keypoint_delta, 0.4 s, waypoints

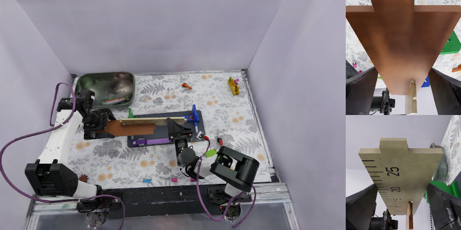R -5 773 380, -12 -10 99, 0 99 10, 80. L -276 783 361, 14 99 10, -7 -9 99, 80. Camera 966, 1 88 48, 100 -1 0

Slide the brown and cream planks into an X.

R487499502500543505501462495 L500500500501504459496497541
